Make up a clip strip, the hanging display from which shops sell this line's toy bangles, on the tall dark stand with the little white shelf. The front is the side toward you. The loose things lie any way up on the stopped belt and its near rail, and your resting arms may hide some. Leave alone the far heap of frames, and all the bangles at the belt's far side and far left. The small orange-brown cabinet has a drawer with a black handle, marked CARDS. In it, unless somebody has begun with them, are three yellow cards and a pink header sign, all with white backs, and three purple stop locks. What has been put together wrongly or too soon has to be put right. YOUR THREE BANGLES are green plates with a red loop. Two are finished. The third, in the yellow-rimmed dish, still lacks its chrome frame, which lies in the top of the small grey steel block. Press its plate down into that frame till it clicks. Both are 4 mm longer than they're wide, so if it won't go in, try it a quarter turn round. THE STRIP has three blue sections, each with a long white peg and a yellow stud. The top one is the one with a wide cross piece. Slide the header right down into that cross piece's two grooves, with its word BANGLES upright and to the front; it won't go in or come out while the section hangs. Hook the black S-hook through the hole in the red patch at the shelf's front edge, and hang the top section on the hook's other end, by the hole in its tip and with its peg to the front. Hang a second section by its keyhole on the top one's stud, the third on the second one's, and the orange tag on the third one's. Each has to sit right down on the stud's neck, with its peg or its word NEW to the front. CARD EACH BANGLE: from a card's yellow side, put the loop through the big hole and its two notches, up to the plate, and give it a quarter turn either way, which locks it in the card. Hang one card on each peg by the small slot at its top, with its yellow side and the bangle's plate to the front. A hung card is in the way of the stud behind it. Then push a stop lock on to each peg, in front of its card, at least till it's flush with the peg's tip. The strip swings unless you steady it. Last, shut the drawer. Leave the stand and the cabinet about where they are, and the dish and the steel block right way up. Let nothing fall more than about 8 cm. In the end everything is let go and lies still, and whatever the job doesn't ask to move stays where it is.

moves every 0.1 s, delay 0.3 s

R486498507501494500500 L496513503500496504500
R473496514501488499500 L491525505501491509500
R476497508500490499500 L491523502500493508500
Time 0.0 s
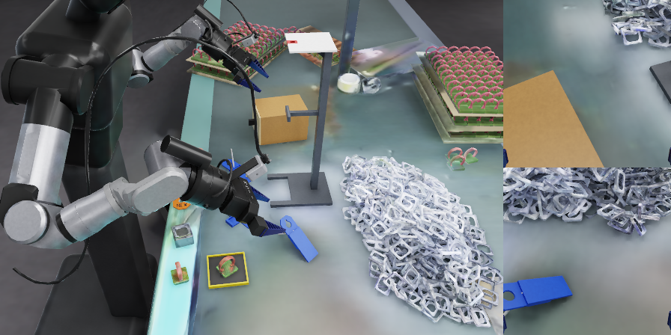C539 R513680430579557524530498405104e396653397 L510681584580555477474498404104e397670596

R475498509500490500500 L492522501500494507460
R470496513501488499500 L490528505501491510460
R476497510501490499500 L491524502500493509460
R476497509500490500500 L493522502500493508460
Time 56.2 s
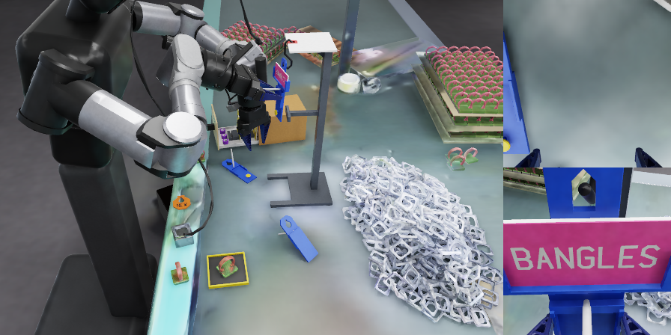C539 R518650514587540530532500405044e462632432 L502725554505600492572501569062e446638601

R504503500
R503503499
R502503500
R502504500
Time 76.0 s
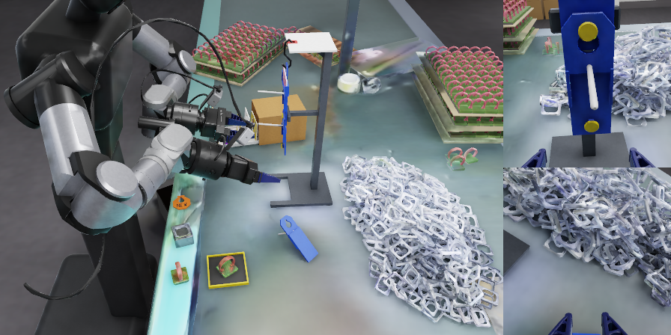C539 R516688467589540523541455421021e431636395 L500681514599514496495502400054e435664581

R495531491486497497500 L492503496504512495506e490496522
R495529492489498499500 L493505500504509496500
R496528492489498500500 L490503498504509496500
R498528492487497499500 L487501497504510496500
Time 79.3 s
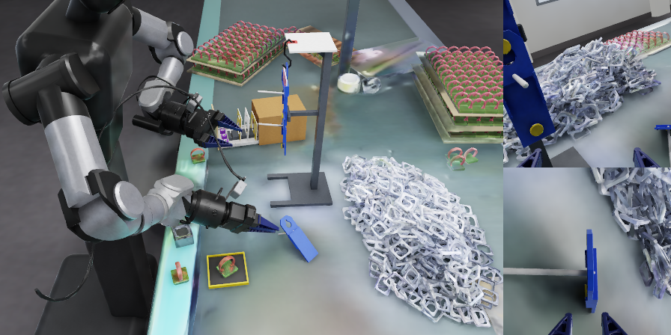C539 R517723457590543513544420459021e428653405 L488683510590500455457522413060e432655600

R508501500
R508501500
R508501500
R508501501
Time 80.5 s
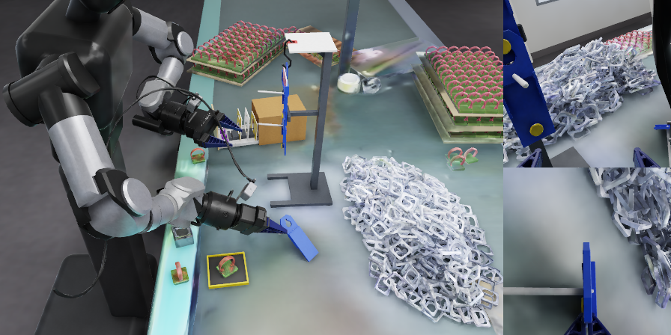C539 R523725458590542512543420459004e431654408 L488683510590500455457522413060e432656599

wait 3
R500487500 L507504487502503498500
R500475500 L513507474503507496500
R502477499 L513505479503506497500
R497480505504500505498 L514505480503506497500
R491479508508501510498 L515506473503508496500
R496477508507500506498 L513504479503506496500
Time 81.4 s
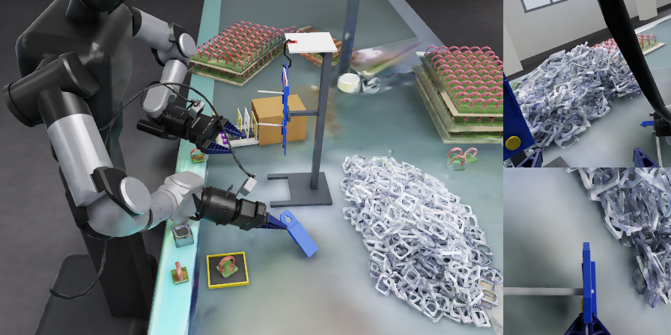C539 R523719458590542512543420458004e432651406 L491685502586499449451526417060e435656596

R494482509507499507498 L514504479503506496500
R490483509510499510498 L516506473503508496500
R495483508508499506498 L513504479503506496500
R493482509509498506498 L507502493502502498500e500502496
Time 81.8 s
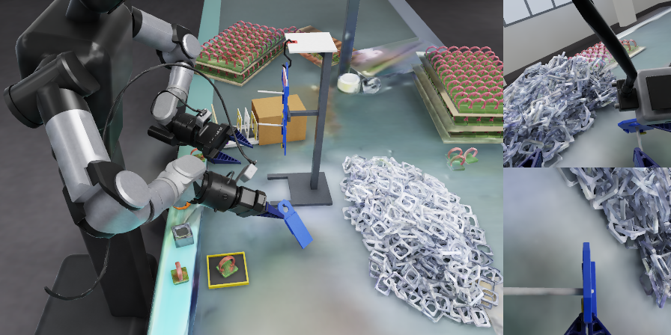C539 R519713461583553516553432450004e433643401 L496688492580498440444531424060e440655591

R488480512513497509498 L503500500e497503501
R489475513515497508498 L502500502
R488476513516496507498 L502500502
R487476513516495505498 L502500501
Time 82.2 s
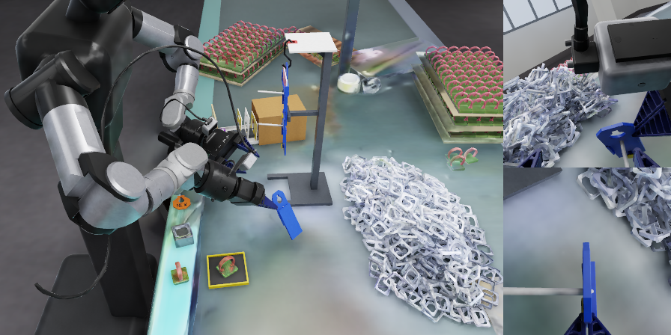C539 R514706465575560528563449441004e433635396 L499689486576497435440535428060e442655588

R487476512516496504498 L502500501
R486479511516496503498
R489482509513496501498e482495491
R491486507510497500498e485500493
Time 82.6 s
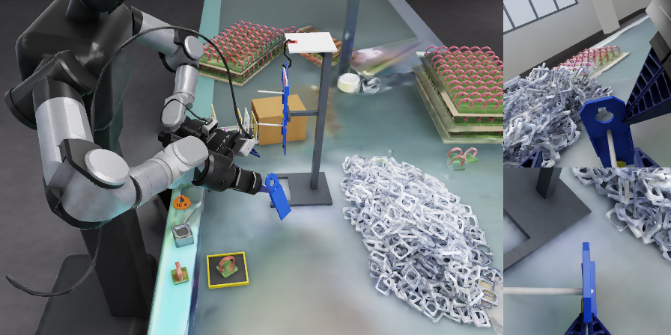C539 R509696472567557547570470435004e429625390 L499689487577497436441535428060e442655588

R495492503506499500498
R496494501504500500498
R495492503505499500498
R495493504505499499498
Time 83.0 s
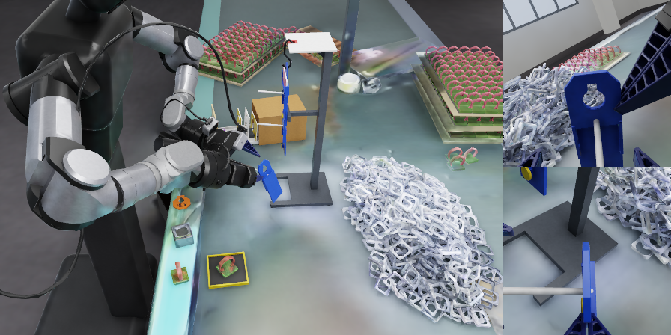C539 R505690475565550558573481435004e424623387 L499689487577497436441535428060e442655588

R496494503504499499498
R496495503504499500498
R497495502503499500498
R497496502503499500498
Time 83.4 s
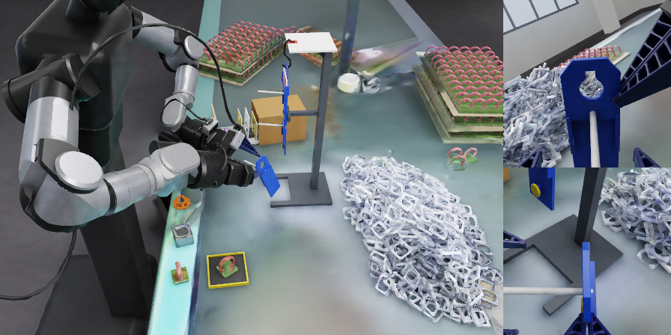C539 R503687477564545562574485434004e421624387 L499689487577497436441535428060e442655588

R497495502503499499498
R497496501
R498499501
hold
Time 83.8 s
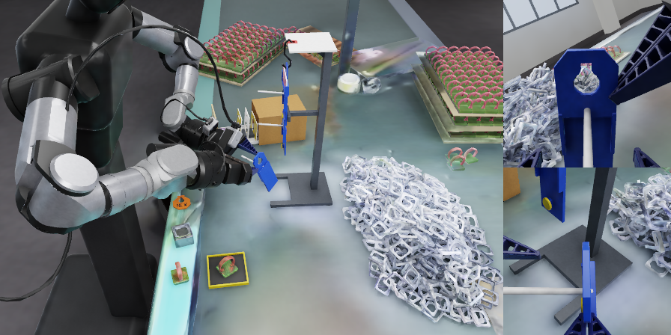C539 R502685478564541565575488435004e419624386 L499689487577497436441535428060e442655588

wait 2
L505499495
L509498492500499499500
L509496490
L506499493
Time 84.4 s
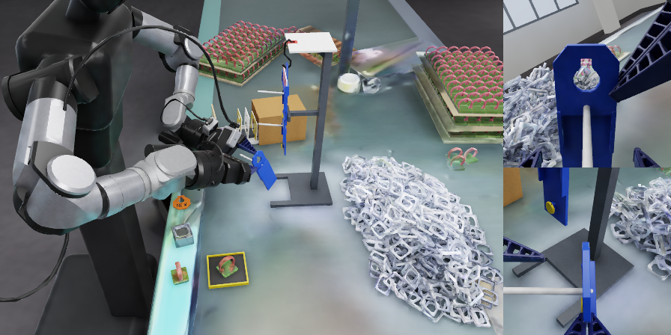C539 R502685478563541566575488435004e419624386 L500689487577497436441535428060e442655587

L505499494
L504499494
L504498494
L504499494
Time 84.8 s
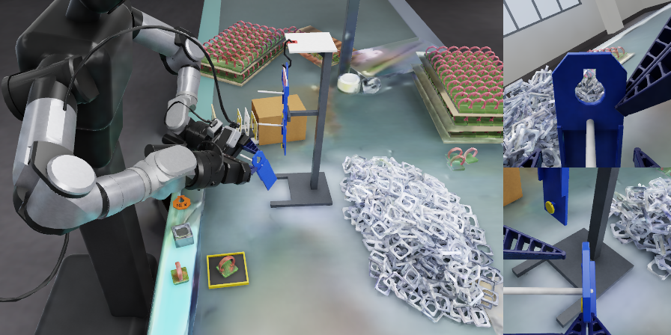C539 R502685478564541566575488435004e419624386 L504689484577496437442536427060e443656584

L504499494
L504499495
L502499496
L500500497499500500471
